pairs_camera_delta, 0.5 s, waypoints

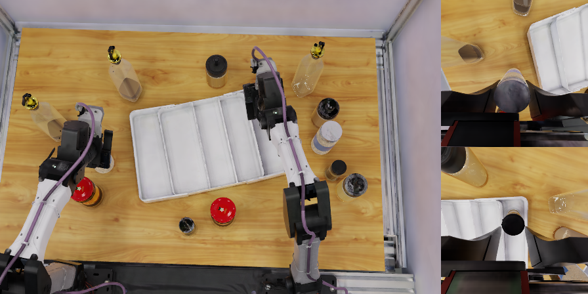R 118 -120 1457, -11 -35 93, 98 -19 4, 57. L -332 9 1377, 9 -34 94, 99 16 -4, 60. Camera 1465, 0 -25 -97

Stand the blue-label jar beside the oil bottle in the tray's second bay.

R: position x=+53 y=+31 z=-107 rotation rx=+7.7 ry=+2.1 rz=+9.2 grip=+20 | L: position x=+149 y=-7 z=-112 rotation rx=+7.3 ry=+9.3 rz=+23.1 grip=-13
